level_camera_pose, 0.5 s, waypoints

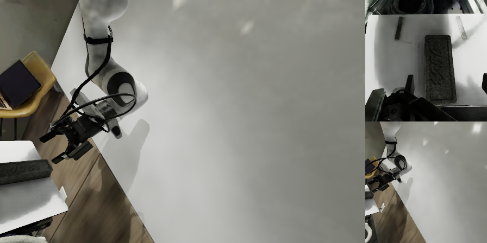R -203 406 465, -37 76 -54, -83 -1 56, 89. Camera 537, 16 24 96, 84 -55 0
R449602366463576446417499556089

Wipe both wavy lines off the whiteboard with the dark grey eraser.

R451595367463576446417500556089
